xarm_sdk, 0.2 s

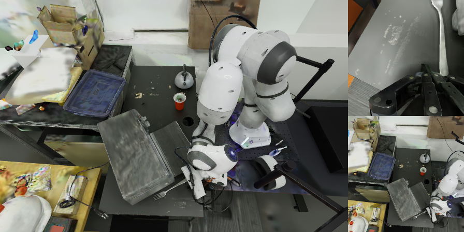R 297 291 25, 38 15 -91, 46 -89 4, 0. Camera 369 496 950, 2 -56 -83, -100 -3 0
arm.set_servo_cartesian([296.6, 290.8, 25.3, 177.3, -23.7, 28.4])
arm.set_gripper_position(0)

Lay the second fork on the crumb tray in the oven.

arm.set_servo_cartesian([296.8, 289.9, 21.1, 177.3, -23.2, 28.6])
arm.set_gripper_position(1)
